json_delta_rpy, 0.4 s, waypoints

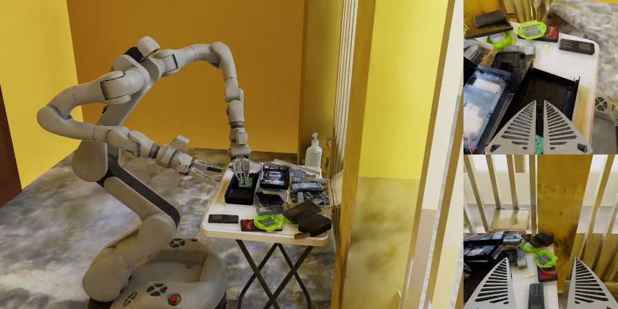R 338 -256 196, 93 1 -38, 1 -100 -1, 119. L 419 5 69, 16 -51 -85, -96 -29 -1, 11. Camera 544 -1769 843, -9 93 -34, 100 10 0

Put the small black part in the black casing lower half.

{"left": {"position": {"x": -0.6, "y": -5.1, "z": -42.1}, "rotation": {"roll": -0.4, "pitch": 0.1, "yaw": -0.9}, "grip": 0.06}}
